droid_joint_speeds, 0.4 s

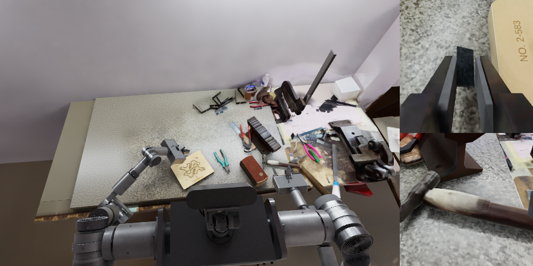R joints 60 -72 -77 -119 27 25 -7, 360 -416 85, 91 1 -41, 2 -100 2, 80. L joints -108 -79 136 -100 -34 60 16, 533 111 40, 31 -63 -71, -89 -45 1, 11. Camera -95 45 1246, 53 -2 -85, -7 -100 -2

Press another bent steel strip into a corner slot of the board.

[0.00, 0.00, 0.00, 0.00, 0.00, 0.00, 0.00, 0.00, -0.04, 0.00, 0.00, -0.04, -0.03, 0.06, -0.04, 0.98]
